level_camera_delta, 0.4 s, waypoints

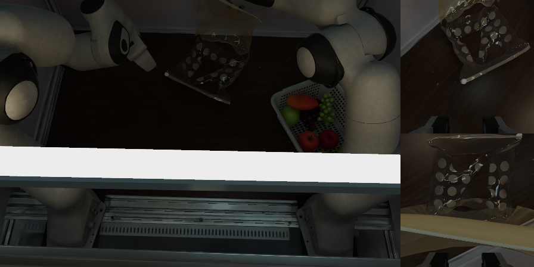R 138 903 944, -3 100 -2, -89 -2 46, 27. L -168 914 748, 31 93 21, 57 0 -82, 27. Camera 1150, 2 89 45, 100 -2 0

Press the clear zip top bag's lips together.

R452529426493502502490 L500500499501499500501
